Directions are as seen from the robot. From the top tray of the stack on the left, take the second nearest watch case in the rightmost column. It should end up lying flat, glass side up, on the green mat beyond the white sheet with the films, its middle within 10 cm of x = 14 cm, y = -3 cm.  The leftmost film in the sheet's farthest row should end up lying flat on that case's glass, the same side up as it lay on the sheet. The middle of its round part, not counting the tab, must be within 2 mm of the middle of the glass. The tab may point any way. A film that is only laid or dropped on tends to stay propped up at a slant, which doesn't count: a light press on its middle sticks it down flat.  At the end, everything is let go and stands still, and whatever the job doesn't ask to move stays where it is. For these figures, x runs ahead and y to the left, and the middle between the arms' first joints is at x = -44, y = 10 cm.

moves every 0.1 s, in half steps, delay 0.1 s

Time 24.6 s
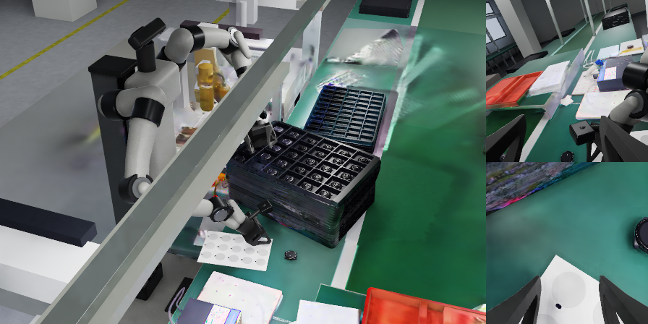C535 R521826607566570525537499407048e425744567 L515756637500500400406535500059e488703739

hold
hold
R496510498
R496516498
R496518500
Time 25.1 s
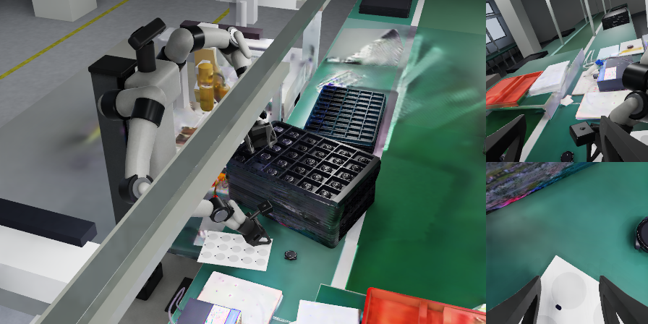C535 R521828606565571525537499407048e425745567 L515756637500500400406535500059e488703739

R499512502
R504508502
R504508502
R502508501
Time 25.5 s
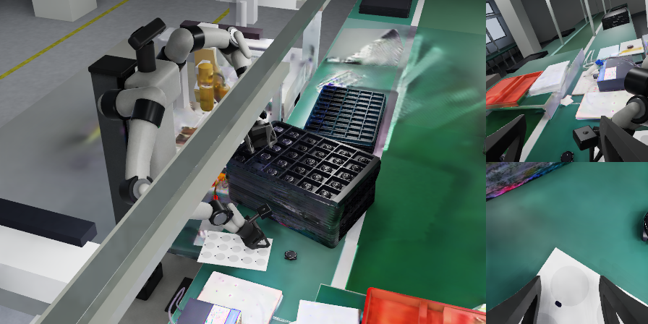C535 R520831606565571525537499407048e424746568 L515756637500500400406535500059e488703739

R501508503e491516507
R501506503e489516506
R497506503
R495504507
